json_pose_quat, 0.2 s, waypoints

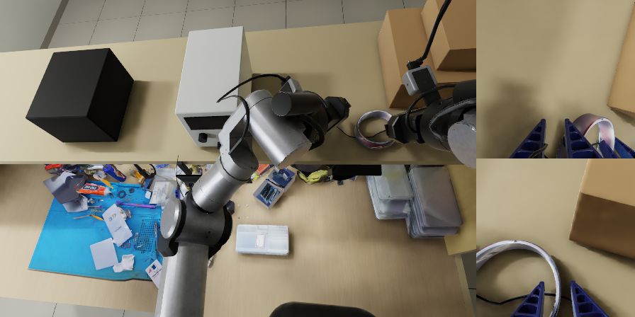R 524 -215 462, 58 20 -79, 32 -95 -1, 25. L 535 -95 461, 52 -48 -71, 32 -66 68, 19. Camera 164 13 1068, 40 18 -90, 7 -98 -17
{"right": {"position": [0.524, -0.215, 0.462], "rotation": [0.055, -0.933, -0.150, -0.321], "gripper": 0.025}, "left": {"position": [0.535, -0.095, 0.461], "rotation": [0.327, 0.889, 0.254, 0.198], "gripper": 0.019}}

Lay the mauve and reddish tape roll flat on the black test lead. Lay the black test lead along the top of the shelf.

{"right": {"position": [0.519, -0.216, 0.484], "rotation": [0.055, -0.934, -0.150, -0.321], "gripper": 0.026}, "left": {"position": [0.523, -0.083, 0.480], "rotation": [0.327, 0.888, 0.255, 0.198], "gripper": 0.020}}
